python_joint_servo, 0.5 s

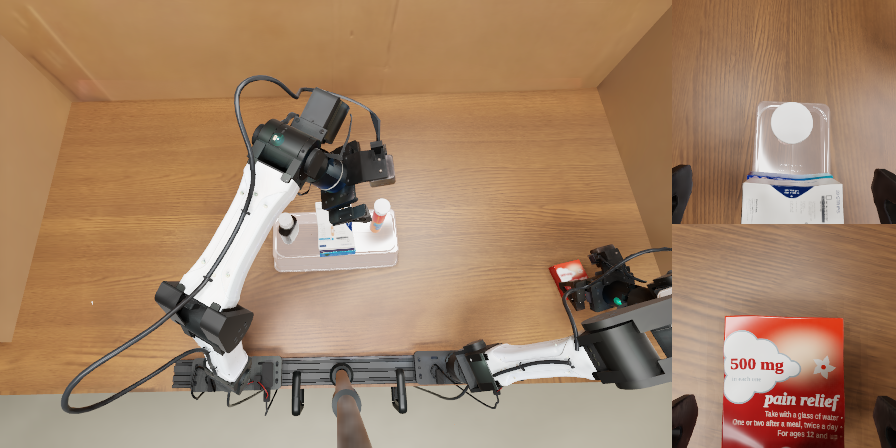R joints -71 113 73 -50 -25 -85, 181 -564 48, 42 12 -90, 24 -97 -2, 94. L joints -30 109 120 -80 30 51, 320 -32 288, 1 -59 -81, -100 -5 2, 95. Camera 52 27 912, 32 -1 -95, -3 -100 0
right.servo_j([-1.244, 1.976, 1.278, -0.873, -0.445, -1.480])
right.gripper.move(0.094)
left.servo_j([-0.518, 1.908, 2.100, -1.392, 0.530, 0.882])
left.gripper.move(0.095)

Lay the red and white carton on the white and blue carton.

right.servo_j([-1.216, 2.011, 1.223, -0.775, -0.442, -1.448])
right.gripper.move(0.095)
left.servo_j([-0.342, 1.748, 1.930, -1.426, 0.556, 0.943])
